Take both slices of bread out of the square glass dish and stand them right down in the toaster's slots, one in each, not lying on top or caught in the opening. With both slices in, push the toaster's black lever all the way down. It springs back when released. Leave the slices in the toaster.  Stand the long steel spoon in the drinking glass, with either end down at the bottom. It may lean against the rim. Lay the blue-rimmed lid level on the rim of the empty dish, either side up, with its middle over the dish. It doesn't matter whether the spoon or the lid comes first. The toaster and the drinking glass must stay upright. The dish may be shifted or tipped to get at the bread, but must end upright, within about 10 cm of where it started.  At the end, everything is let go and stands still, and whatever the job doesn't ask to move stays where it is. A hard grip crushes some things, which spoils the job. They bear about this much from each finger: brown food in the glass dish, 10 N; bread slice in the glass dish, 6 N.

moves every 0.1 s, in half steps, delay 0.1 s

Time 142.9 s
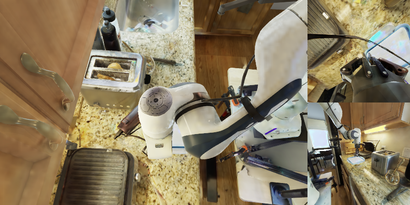C563 R504681296504600499567498575016e603558327

R448486499503502508490
R452488501505502507490
R457492501505500507490
R467498501
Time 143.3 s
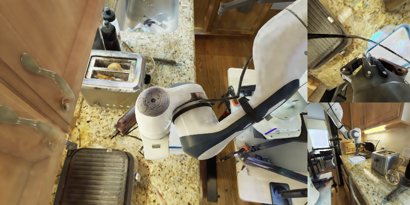C563 R501679296501600500567499574016e602559327

R479502498
R491502497
hold
R503498498
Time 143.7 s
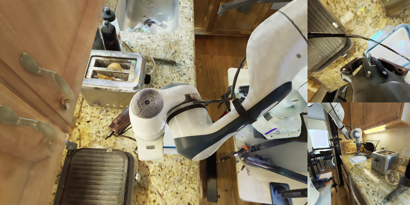C563 R497680296500600501567499574016e599560326

R506496501
R506496501
R505496504
R507496503
R506496501
R506496501
R506496501
R506496501
R506496501
R506496501
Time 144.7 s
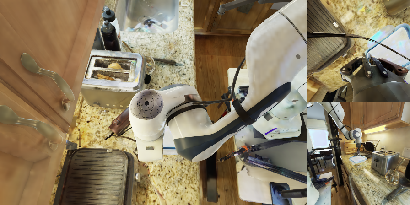C563 R497680296500600501567499574016e599560326

R507498503
R507500503
R507500503
hold
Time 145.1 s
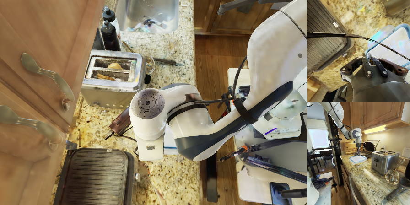C563 R498679296500600501567499574016e600560327

hold
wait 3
R497512502
R496524505500502500490
R496536508
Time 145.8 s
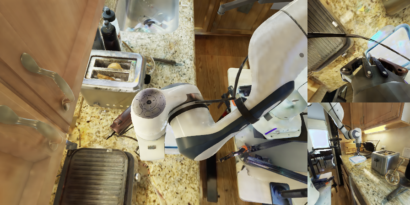C563 R499680296500600501567499574016e600560327

R496544508
R493546507
R489544502
R488540501
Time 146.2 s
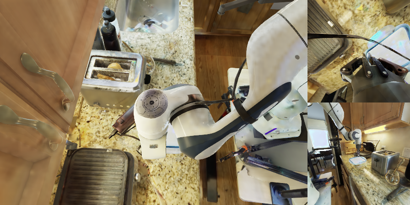C563 R500684298500600501567500574016e600560327

R486536497
R486534497
R486534497
R487528499
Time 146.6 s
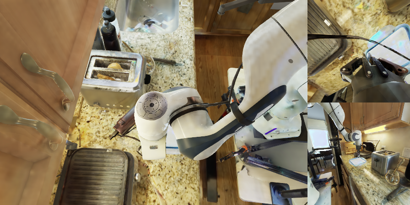C563 R500687298500600501567500574016e598561326

R487524499
R487520499
R487516499
R487516499
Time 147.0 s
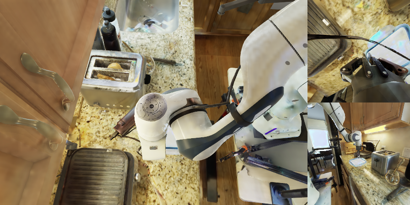C563 R499688298500600501567500574016e597561326

R487516499
R489516498
R489512498
R489506498
R491498497
